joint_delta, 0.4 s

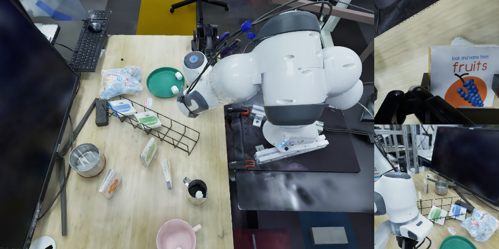R joints 61 39 -62 -155 57 159 -30, 325 -183 44, -13 -29 -95, 40 86 -32, 82. Camera 367 506 972, 2 -50 -87, -100 -3 0

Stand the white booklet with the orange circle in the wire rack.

R618673487535415404688501
